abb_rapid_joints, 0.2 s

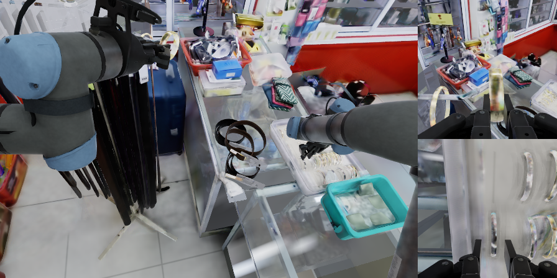R joints -112 -134 -96 -40 90 -23, 548 -673 103, 0 0 -100, 1 -100 0, 26. L joints -100 -93 -107 -6 61 13, 586 -63 640, 69 -62 -38, -67 -74 0, 15. Camera 81 -5 972, 57 -24 -79, -24 -96 12
T_ROB_R: MoveAbsJ [-112.3,-134.2,-95.8,-40.1,90.3,-23.4], vmax, fine, tool0;
T_ROB_R: g_MoveTo 26.5;
T_ROB_L: MoveAbsJ [-100.0,-92.8,-107.4,-5.7,60.7,12.6], vmax, fine, tool0;
T_ROB_L: g_MoveTo 15.4;

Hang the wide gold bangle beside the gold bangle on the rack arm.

T_ROB_R: MoveAbsJ [-112.5,-134.4,-96.1,-39.6,90.3,-23.6], vmax, fine, tool0;
T_ROB_R: g_MoveTo 26.6;
T_ROB_L: g_MoveTo 0.0;
